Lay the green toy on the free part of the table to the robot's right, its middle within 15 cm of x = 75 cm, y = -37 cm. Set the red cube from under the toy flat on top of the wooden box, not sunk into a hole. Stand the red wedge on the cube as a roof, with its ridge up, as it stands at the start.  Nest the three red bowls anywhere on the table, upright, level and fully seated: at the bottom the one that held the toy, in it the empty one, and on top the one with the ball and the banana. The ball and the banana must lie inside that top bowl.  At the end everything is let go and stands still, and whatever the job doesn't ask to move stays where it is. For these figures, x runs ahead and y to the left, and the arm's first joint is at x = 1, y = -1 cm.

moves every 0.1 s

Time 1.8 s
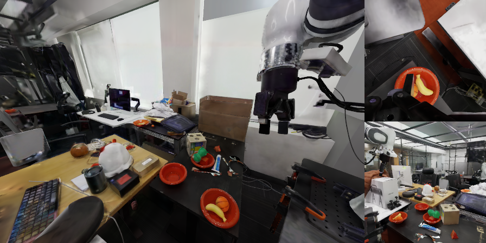C522 R562538318495593463410480461088e665434289

R496509512501501500500
R492517523502503500500
R492518525502503500500
R492524532503505500500
R490526537504506500500
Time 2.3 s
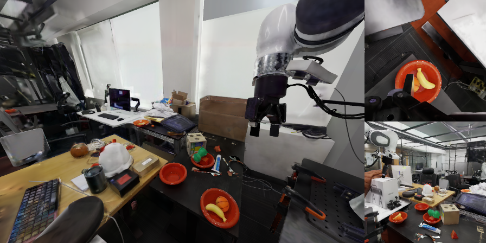C522 R560543324493593465409480465088e661433291

R489528542506508500500
R492523535505506500500
R491523535505508499500
R489523537506509499500
R487525541507511499500
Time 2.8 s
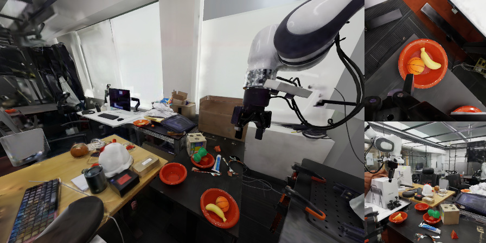C522 R556552336489595472406481473088e653432297

R489520534506509499500
R489522534506510498500
R487523537507511498500
R485526541508513498500
R487521533506510498500
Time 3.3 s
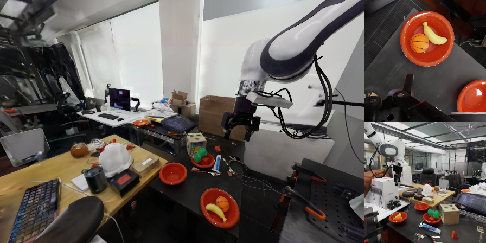C522 R553560347487597480403483483088e646432303

R487522533506510497500
R486523536506512497500
R484525541507513498500
R486521533506511498500
R486523534506511498500
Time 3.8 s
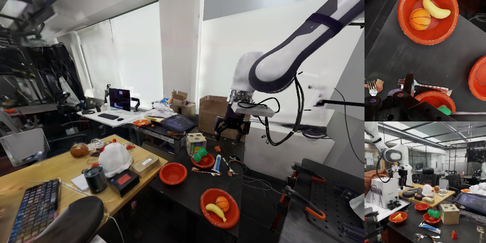C522 R550569360487599490401487496088e636434313

R485524536506512497500
R484525541507514497500
R486521534505511498500
R486523536505512498500
R486524539506513497500
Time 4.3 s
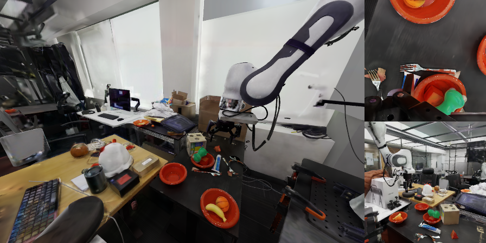C522 R546576370489599498401490508088e629438321

R485526543507514497500
R486522534506511497500
R485524534506511497500
R484525536506512497500
R483527540507514496500
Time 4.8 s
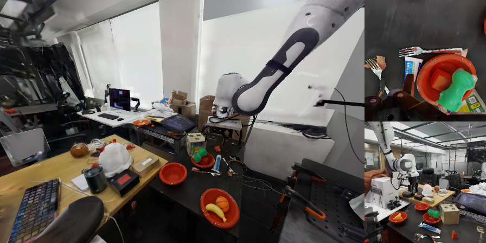C522 R543585383495600507403493524088e620444330

R485522534506511497500
R485524535506511497500
R485525537506512496500
R484527542507513495500
R487522534506510495500
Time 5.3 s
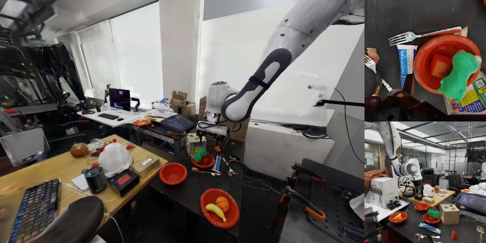C522 R538594395499599514407494537088e610453335

R487525535505510494500
R488526536505511494500
R488527541506513493500
R490522535505510494500
R490524535505510494500
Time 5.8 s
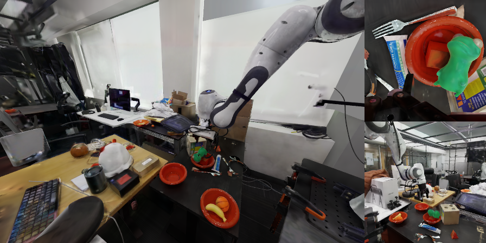C522 R535603406506598518413497549088e600463339

R490526536505510494500
R490526537505510493500
R491523532504509494500
R491521528503507495500
R492519523502505496500
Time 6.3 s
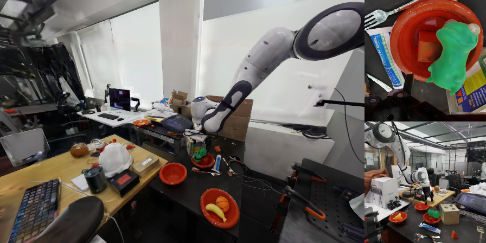C522 R532612417513597521418499557088e594475343

R494516520502504497500
R495513517501504497500
R496510514501504498500
R497509511500503498500
R498508509500503499500
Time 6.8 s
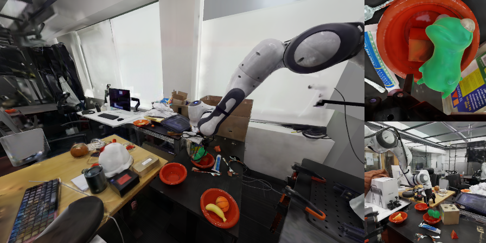C522 R531617421515596522419499559088e591482345

R500508508
R501508508
R501507507
R500504506
R500502505
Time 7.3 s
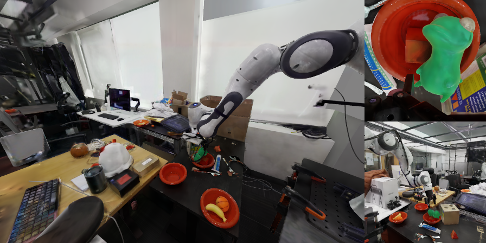C522 R531620423516596523419499559088e590485346

R500500503
R501500503
R501499502
R501499502
hold
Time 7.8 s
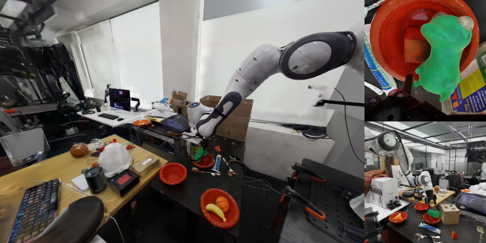C522 R531620424516596522420499560088e590485346

hold
hold
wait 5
R503512502500501500500
R505524504
R507537507500502500500
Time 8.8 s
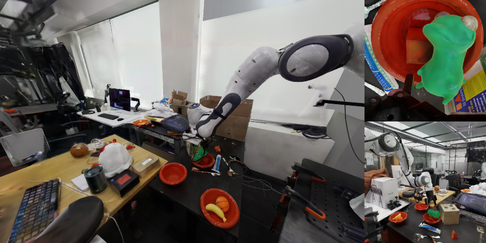C522 R532623424517596521421501561088e590488347

R507546510501502500500
R504545512
R501542512
R497532511502501503500
R496524510502501503500
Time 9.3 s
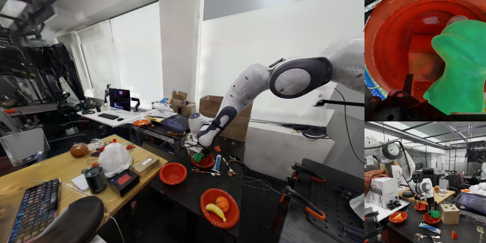C522 R536637426520596520422503562088e588498350

R495517509502501503500
R495512508502501503500
R494508506502500503500
R495505505502500503500
R495502504502500503460
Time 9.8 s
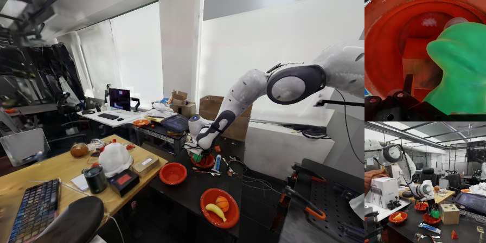C522 R536641427519596520422503563086e588503351

R495501503501500502460
R496501503501500502460
R496501503501500502460
R498502502501500502460
R499502501501500501460
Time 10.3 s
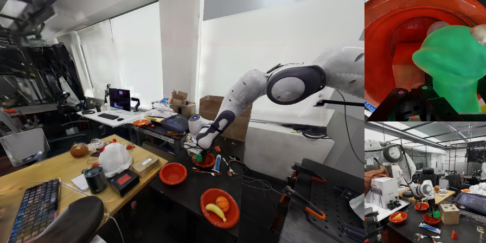C522 R535640428518596521422501563050e588503351

R500502500501501501460
R501503499500501501460
R501494499500500500460
R502486498500500500460
R505475496
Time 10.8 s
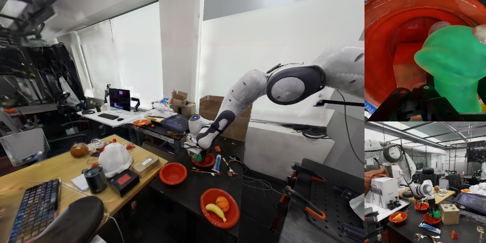C522 R534640429517596522422500563049e588502351

R508465493
R522456486499496499490
R536450479499492499490
R548454482499488498490
R556459486499486498490
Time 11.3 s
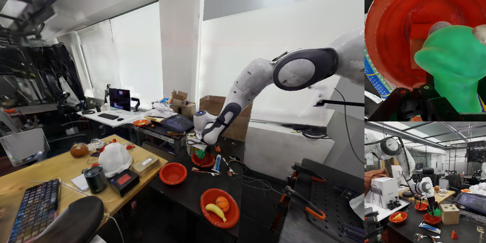C522 R541632428514596523419498559049e591491350

R559464490499486497490
R545472491499489498490
R541477499498488498490
R538480507498486499490
R541482515499485499490
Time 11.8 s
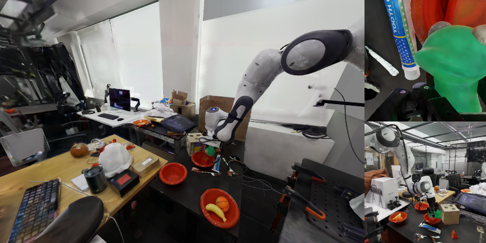C522 R557627431512596525413499548049e596481352

R533483512499487499490
R532485515499487499490
R530486518499486499490
R531488522499484499490
R524488516499487499490
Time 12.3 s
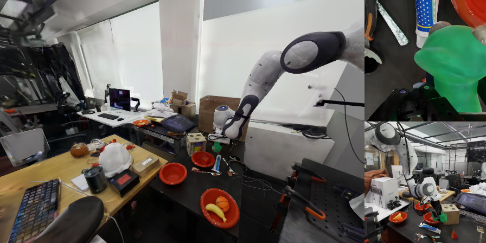C522 R569626441509596527407499536049e603480358

R524490519499486499490
R523492521498485499490
R525494526498483499490
R519494522499486499490
R519495528500486500490
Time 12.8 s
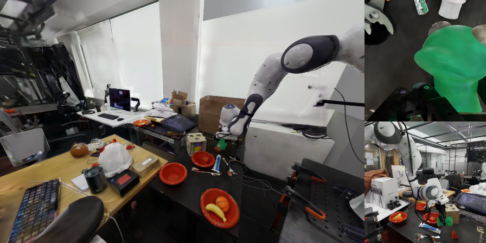C522 R580626450506596527403500523049e612481365

R518499531500485500490
R519502535500484499490
R515501529500486499490
R516503532500486499490
R516504534500485500490
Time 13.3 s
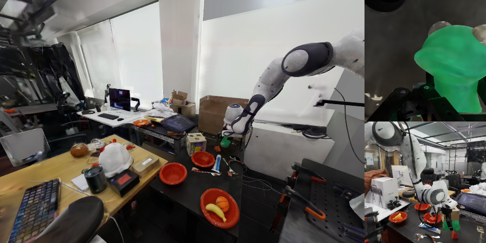C522 R589628460502596527400499510049e621485372

R518506538501484500490
R515504532501487499490
R516507534501487499490
R514509535500486499490
R516511539500485499490
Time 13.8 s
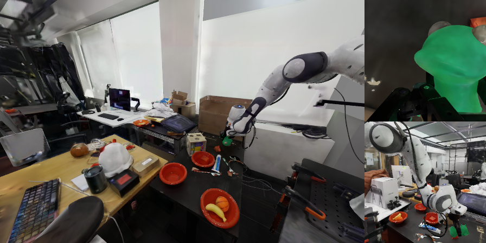C522 R596632471497596527400498496049e631492378

R514508532500488498490
R515513533500489498490
R513516531500489497490
R511518531499488498490
R508514526499490498490
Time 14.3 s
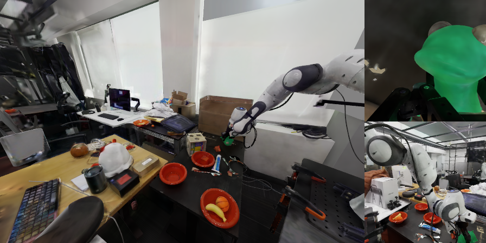C522 R603638481494596527401498485049e639503382

R506514522499493498490
R504513518500495498490
R501511515500495497490
R499509512499496498490
R498507510499496498490
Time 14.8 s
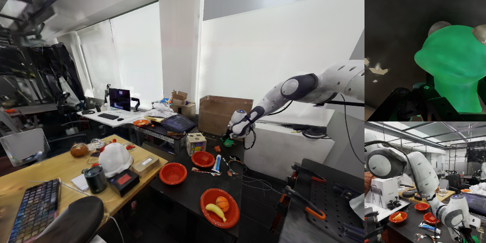C522 R605645485493596528402498483049e641513383

R499505508499497498490
R499504506499497498490
R499503505499497498490
R499502504499497498490
R499504503498497497490
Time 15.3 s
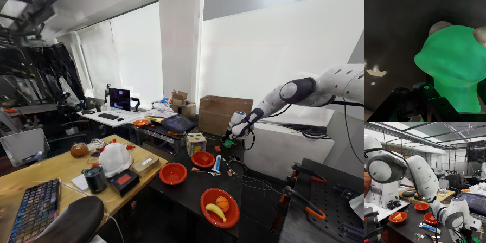C522 R605647487493596528402498483049e641516383

R499504502498497497490
R499504502498497498490
R499503501498497498490
R499503500498497498490
R499502499498497498490
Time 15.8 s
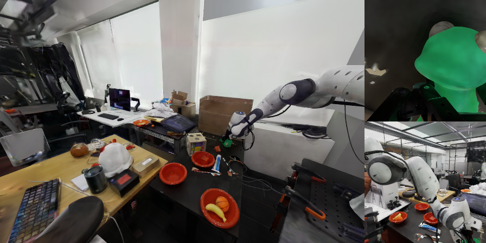C522 R605647488493596528402498482049e641518383

R499502499498497498490
R499502499498497498490
R500502498
R500502498
R500501498
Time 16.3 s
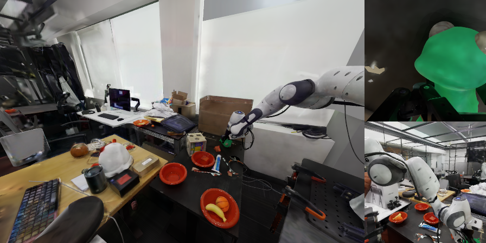C522 R604648488494596527402499480049e641518383

R501501498
R501501498
R501501498
R501501498500500500540
R501501498500500500540
R501501498500500500540
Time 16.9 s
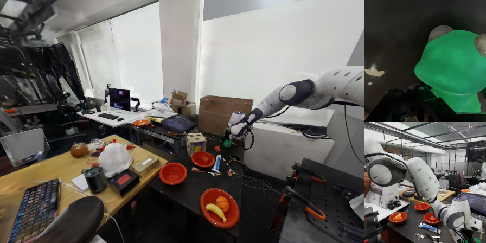C522 R604649487494596526402500480062e641519383

R501498500501500500531
R500493504501500500521
R499489506502501500511
R499477506
R499465504
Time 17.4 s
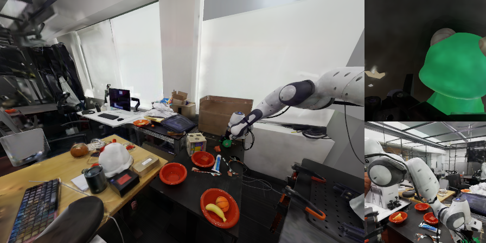C522 R605649487494596526402500479088e641519383

R497454499
R495447491
R484447473499507500500
R474449457498512500500
R469459449498514499495
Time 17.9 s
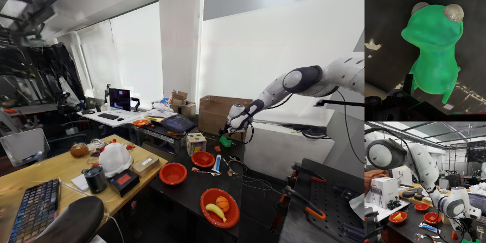C522 R598632486494596528401499484088e638503381

R471467446498515499495
R475473449499515499500
R488481462500512499500
R490483465500513500500
R488483465500514500500
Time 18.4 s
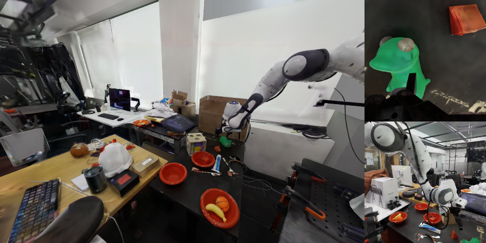C522 R587625471500596527400500497083e627489375

R482481462500515501500
R485483469500512500500
R482482468500513500495
R482482467501514500495
R480482463501516500500
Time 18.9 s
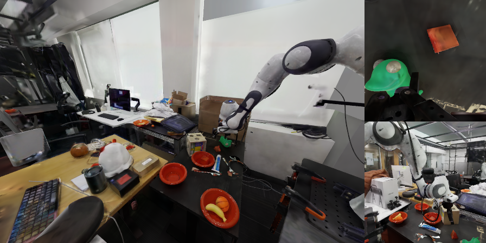C522 R580621462503596527400500509078e619483370

R485485470500513500500
R483486468500514500500
R483487468500515500500
R480487464500517500500
R485488470499513500500
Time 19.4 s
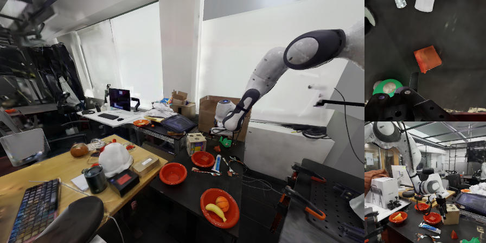C522 R570619451506596527403499523078e610478362

R482490469499513499494
R481492469499515499494
R477494466500516499500
R482495473500513499500
R480497473500513499500
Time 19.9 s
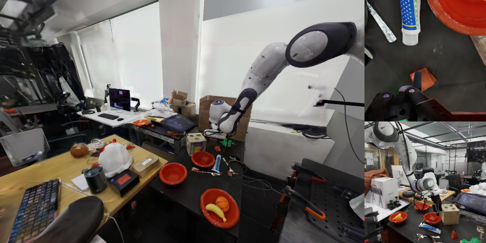C522 R561619439510596526407500536072e602477354

R478500473500514500500
R474502471500515500500
R480502478500512500500
R477507479500512499500
R476511481501512499500
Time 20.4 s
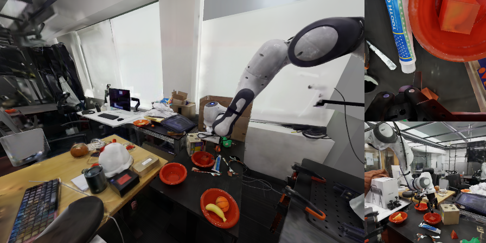C522 R551620428513596523412500548072e596477348

R474513482501512499500
R476512486501510499500
R479513490501509500495
R483512495501508500495
R486512497501507500500
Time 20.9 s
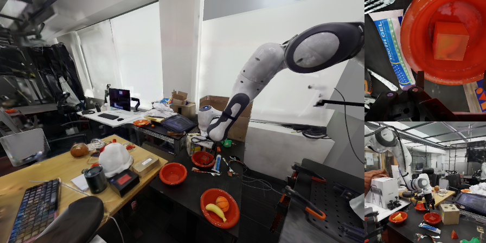C522 R544624421515596522417500555067e591481345

R487511498501506499500
R488509499501505499500
R489509500501504499500
R491509501501504500500
R493510502501503500500
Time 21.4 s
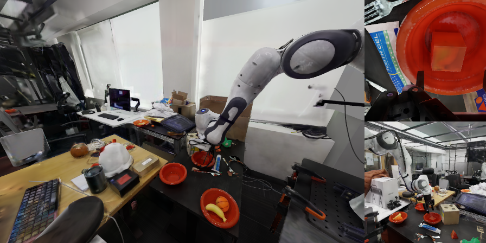C522 R542627419516596522418501557067e589484344

R494510502501503500500
R494508503501503500500
R493505503501503500500
R493503503501503500500
R494501503501503500500
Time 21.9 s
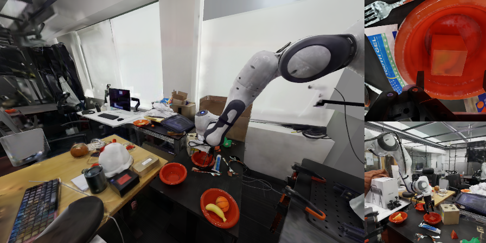C522 R541630420516596522418501557067e589486344

R495501502501503500500
R495500502501503500500
R496500501
R497500501
hold
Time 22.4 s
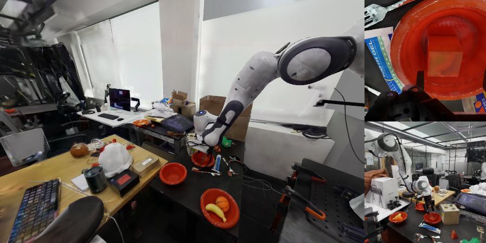C522 R540630420516596522419500559067e587487343

hold
R502500501
hold
hold
hold
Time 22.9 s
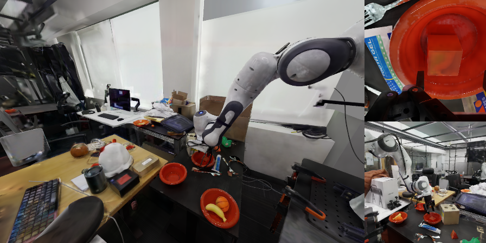C522 R540630420517596522420500559067e587488343

hold
R503513502
R506527505500501501500
R507537508
R506543512
R502539513
R499533513
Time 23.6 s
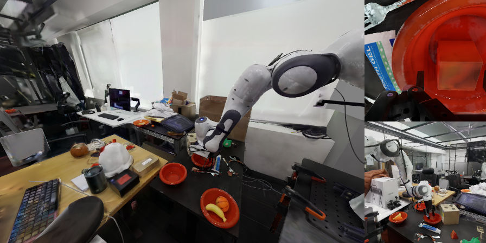C522 R544641421519596521421502561067e586496346

R496524511
R494517509
R493510507
R493506505
R493503504
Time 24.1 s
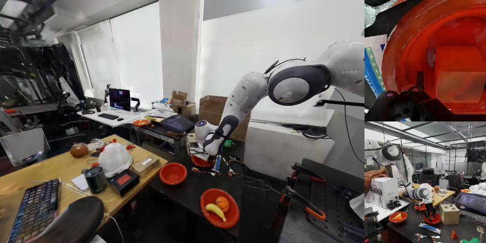C522 R544646423519596522420502561067e586501347

R494502503
R496502502500500502460
R498502501499500501460
R498501500499500501460
R499501499499500501460
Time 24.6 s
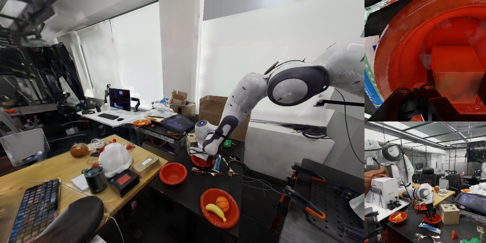C522 R543647424517596522421500561047e586502348

R500500499500500500460
R500500498500500500460
R500489498500499500460
R500478498
R499459499500495500490
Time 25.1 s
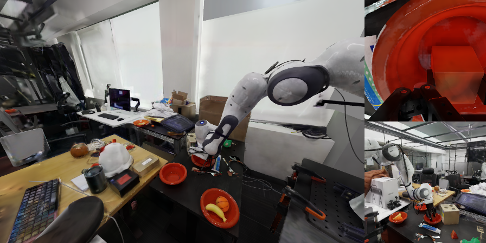C522 R542646425516596522420499561047e587500348

R500442500499490499490
R500425502499483498490
R501414504499477498490
R503413507499474497490
R504417510499472497490
